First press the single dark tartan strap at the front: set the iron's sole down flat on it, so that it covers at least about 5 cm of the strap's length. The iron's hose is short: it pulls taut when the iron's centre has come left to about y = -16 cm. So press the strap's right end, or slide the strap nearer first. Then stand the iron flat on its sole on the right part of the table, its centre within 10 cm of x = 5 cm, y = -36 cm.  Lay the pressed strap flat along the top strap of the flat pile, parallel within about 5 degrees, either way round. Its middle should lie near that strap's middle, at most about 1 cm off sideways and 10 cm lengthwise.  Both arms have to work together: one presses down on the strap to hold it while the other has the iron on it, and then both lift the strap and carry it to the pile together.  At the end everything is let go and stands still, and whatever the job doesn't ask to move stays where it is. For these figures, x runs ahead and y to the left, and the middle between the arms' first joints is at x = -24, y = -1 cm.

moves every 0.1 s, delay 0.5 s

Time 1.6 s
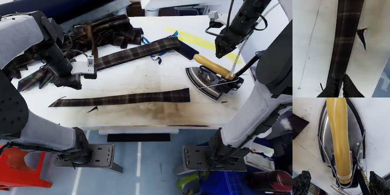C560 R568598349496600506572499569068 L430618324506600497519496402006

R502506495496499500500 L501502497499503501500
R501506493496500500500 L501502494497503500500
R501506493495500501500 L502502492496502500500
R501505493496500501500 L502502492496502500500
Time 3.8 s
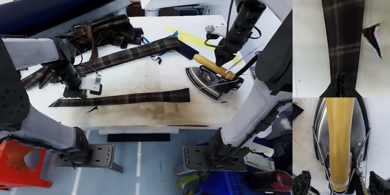C560 R571607347498600498565503576068 L429633324501600497504497400004

R500504515508499499460 L497505513506499501500
R500500513506499499460 L498505511506499501500
R496500506503499501469 L498505511505499501500
R496492506503499501469 L497505511505499501500
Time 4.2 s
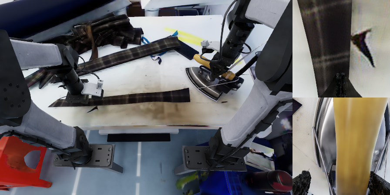C560 R570620344498600494565506576068 L429638321502600493504493400004

R496484506503499501469 L497505511505499501500
R491472503503499501490 L497508511505499501500
R486459501503499501490 L498510511505499501500
R470459491504498501490 L498510511505499501500
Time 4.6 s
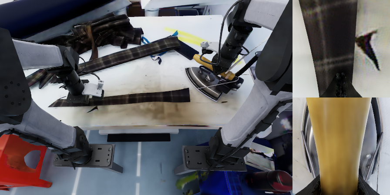C560 R572621346499600498565502576031 L429639322502600494504494400004

R454460481504498500490 L498509510505499501500
R444461473506498500490 L497509509504499501500
R440461466508499501490 L497509509504499501500
R445461465508502501490 L498509509504499501500
R450462469509504501490 L498509509504499501500
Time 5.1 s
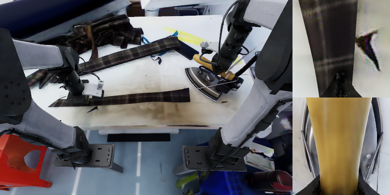C560 R570621345499600495564505577031 L429639322502600494504494400004

R460468479510505502490 L498509509504499501500
R469475485510505502490 L497509509504499501500
R483482493509506503490 L497509509504499501500
R491486500510506503490 L497509509504499501500
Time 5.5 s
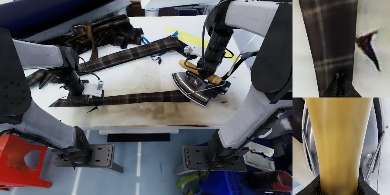C560 R552620336501600492558506581031 L429639322502600494504494400004

R494488507512505503490 L498509509504499501500
R494490509512504503490 L498509509504499501500
R494494510510503503490 L498509509504499501500
R494497510510503503490 L497509509504499501500
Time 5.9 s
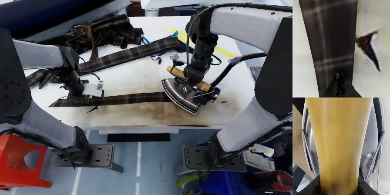C560 R542619329502600491558506581031 L429640322502600494504494400004

R494500510509503503490 L497509509504499501500
R493503511509503503490 L497509509504499501500
R493502511508503503490 L498509509504499501500
R494502510507503502490 L498509509504499501500
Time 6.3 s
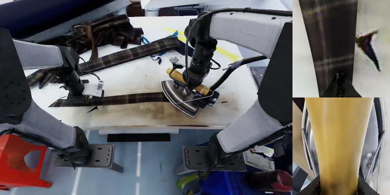C560 R542621327501600493559505580031 L429640322502600494504494400004

R494502510507503502490 L498509509504499501500
R494502510507503502490 L497509509504499501500
R494502510507503502490 L497509509504499501500
R494502510506503502490 L498509509504499501500
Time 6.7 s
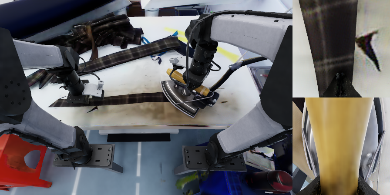C560 R542621327501600494559504580031 L429640322502600494504494400004

R494502510506503502490 L498509509504499501500
R494502510506503502490 L498509509504499501500
R494501510506503502490 L497509509504499501500
R494501510506503502490 L497509509504499501500
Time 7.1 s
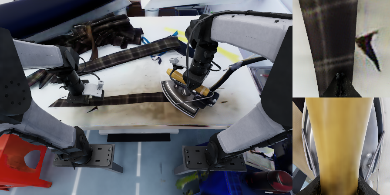C560 R542621327501600495559504580031 L429640322502600494504494400004

R494501510506503502490 L497509509504499501500
R494501510506503502490 L498509509504499501500
R494501510506503502490 L498509509504499501500
R494502510506503502490 L498509509504499501500
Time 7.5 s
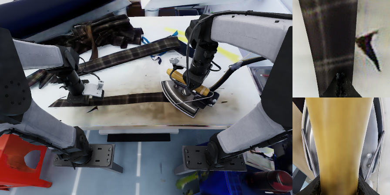C560 R542621327501600495559504580031 L429640322502600494504494400004

R494501510506503502490 L497509509504499501500
R494493510506503502490 L497509509504499501500
R494485510506503502490 L497509509504499501500
R499472510506503502490 L498509509504499501500
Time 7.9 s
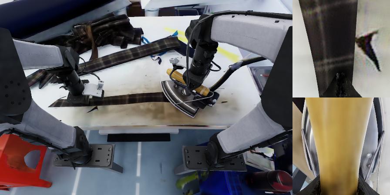C560 R542621327501600495559503580031 L429640322502600494504494400004

R503459511506503502490 L498509509504499501500
R523459511506503502490 L498509509504499501500
R541460511507502502490 L497509509504499501500
R557466509507500501490 L497509509504499501500
R563468506507497499490 L497509509504499501500
R563468504507494499490 L498509509504499501500
R562468504507492498490 L498509509504499501500
R559468506507492498490 L498509509504499501500
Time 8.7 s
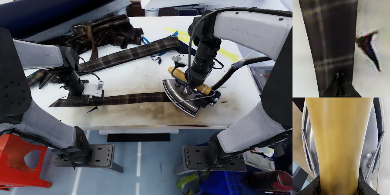C560 R546619328498600494563506577031 L429640322502600494504494400004

R558468508507492497490 L497509509504499501500
R548472509507492497490 L497509509504499501500
R539476509507493496490 L498509509504499501500
R524480509507493496490 L498509509504499501500
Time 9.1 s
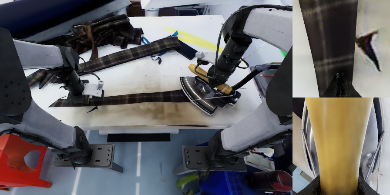C560 R565619328496600495567506574031 L429640322502600494504494400004

R515483511507494495490 L498509509504499501500
R511487512507496495490 L497509509504499501500
R511492512508497495490 L497509509504499501500
R511496512507498495490 L497509509504499501500
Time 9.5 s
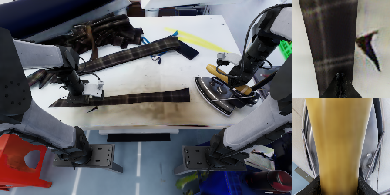C560 R581619327495600494565508575031 L429640322502600494504494400004

R511500512507498495490 L498509509504499501500
R511501511507498495490 L498509509504499501500
R511502511506498495490 L498509509504499501500
R510501510506498496490 L497509509504499501500
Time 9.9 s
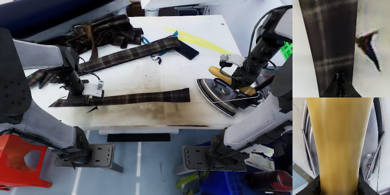C560 R583620327495600494563508578031 L429640322502600494504494400004

R510501510506498496490 L497509509504499501500
R510501510505498496534 L498509509504499501500
R510501510505498496534 L498509509504499501500
R510500509505498496528 L498509509504499501500
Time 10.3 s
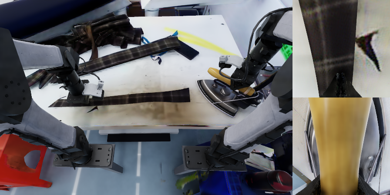C560 R583621327495600495562507578031 L429640322502600494504494400004

R508499506504499497500 L497509509504499501500
R507499503502500497500 L497509509504499501500
R506498502 L497509509504499501500
R504498501 L498509509504499501500
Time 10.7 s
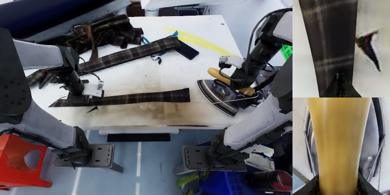C560 R584622328496600497562505579063 L429640322502600494504494400004

R502484500 L498509509504499501500
R502470500 L498509509504499501500
R494448501501498499500 L497499509504499501500
R486431500501496500500 L497490509504499501500
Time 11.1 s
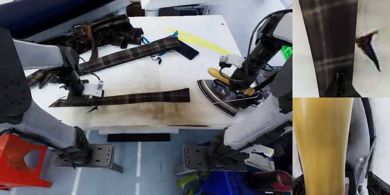C560 R585622330497600500561502579064 L429640322502600494504494400004

R459445497500489500500 L497481511505499501540
R433466493499482501500 L497473511505499501540
R412490484494478502507 L497474513506499501540
R410500482492478503507 L497478513507499501522
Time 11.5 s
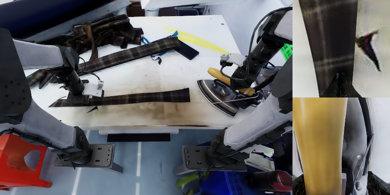C560 R586619330498600500561501579064 L429640322502600494504494400004

R414504482492480503507 L498485509505499501511
R415505483493481503500 L498488508505499501500
R415512483494482503500 L498488510505499501500
R413520483493483504500 L498488510505499501500
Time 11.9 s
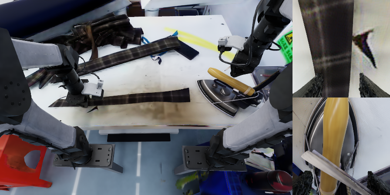C560 R575604335502600507548493587065 L429637322502600493504493400048

R413534485493484506500 L498489510505499501500
R409548485490484509500 L498493507504499500500
R406558486489484510500 L499497503
R401559490492483513500
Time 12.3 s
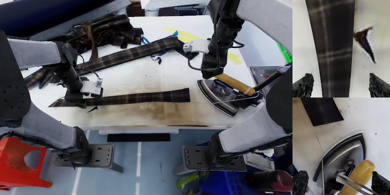C560 R550605335504600506524493597074 L429636322501600493504493400064

R407552493494484514500
R425541495496489511500
R458523497497497507500
R477510499498501506500
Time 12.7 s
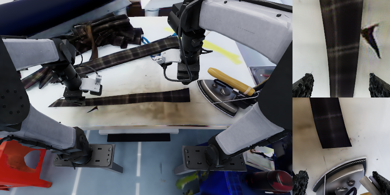C560 R530614332512599504509495600074 L429633324501600498504498400064

R485502498498502505500
R488500495497501504500
R489500493496501503500
R490500492496501503500
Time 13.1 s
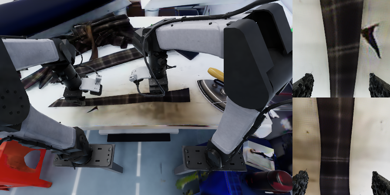C560 R507628331503600501491499600074 L429633324501600498504498400064

R491500493496500502500
R494500495497500501500
R497500496
R501501496
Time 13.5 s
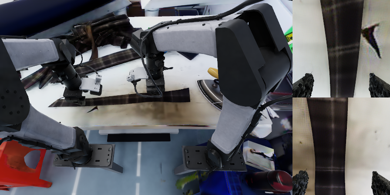C560 R505629333501600503492497600074 L429633324501600498504498400064

R502501496
R503501497
R502500498
hold
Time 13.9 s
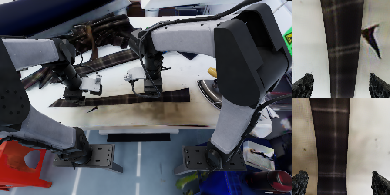C560 R502629332498600501492499600074 L429633324501600498504498400064

hold
hold
hold
hold
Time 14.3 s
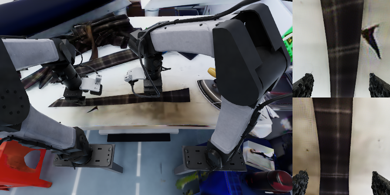C560 R502629331498600500492500600074 L429633324501600498504498400064

hold
hold
hold
hold
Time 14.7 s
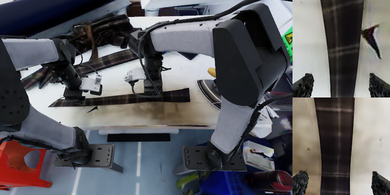C560 R503629331499600499492501600074 L429633324501600498504498400064

hold
hold
hold
hold
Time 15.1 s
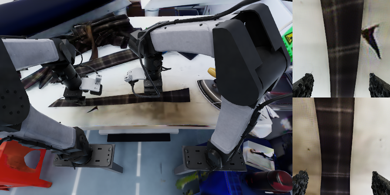C560 R503629331499600499492501600074 L429633324501600498504498400064

hold
R501509499 L500506499
R501519498 L501512497
R501529495 L501518496500499501500
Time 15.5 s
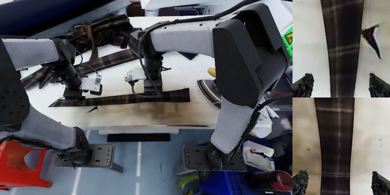C560 R502629331499600499492501600074 L429633324501600498504498400064

R502537493500501500500 L501523494
R501535495 L501524493
R499528500 L501522495
R497522503502502502500 L501521496
R498520502 L501520496
R500516500 L501518495
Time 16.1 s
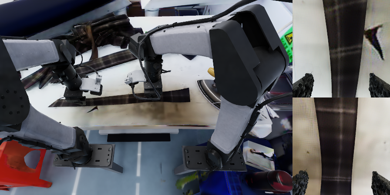C560 R503635329500600498492502600074 L429635324501600499504499400064

R501512499 L501515494
R501509498 L501513493
R501509498 L501512492497500500500
R501509498 L501512491497500500500
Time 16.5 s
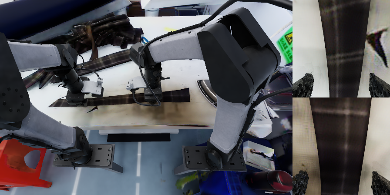C560 R503640329499600499492501600074 L429637325501600500504500400064

R501509498 L501512491496500500500
R502509497500500500463 L501510493497500500463
R502509497500500500463 L500507496498500500463
R503509497500500500480 L500505497498500500481
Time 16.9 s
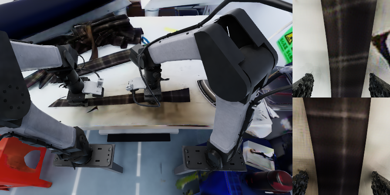C560 R503641329499600499493501600074 L429638325501600501505501400064

R503507498500500500489 L500505497499499500491
R503507497500500500489 L500505497499500500491
R504507497500500499489 L500505497499500500491
R504495497 L500494497
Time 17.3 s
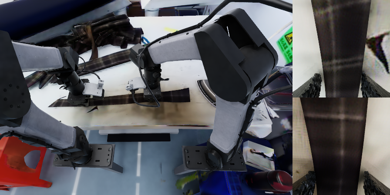C560 R502641329499600500493500600052 L429640324501600499505499400042

R504483497 L500482497
R503475498 L500474497
R503467498 L500465497
R503470499 L500468498
R503477498 L500476498
R504485498 L501485497
R504487498 L501488497
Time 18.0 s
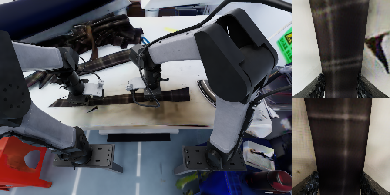C560 R502641329499600499493501600048 L429639324501600498505498400038

R504487499 L501488498
R504487499 L501488499
R503489500 L501489499
R503492500 L500492500
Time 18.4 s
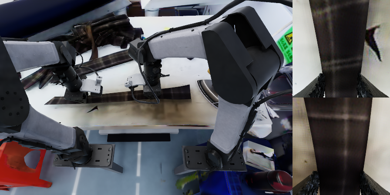C560 R502636329499600499493501600048 L429634324501600499505499400038

R503496500 L500497499
R502499500
hold
hold
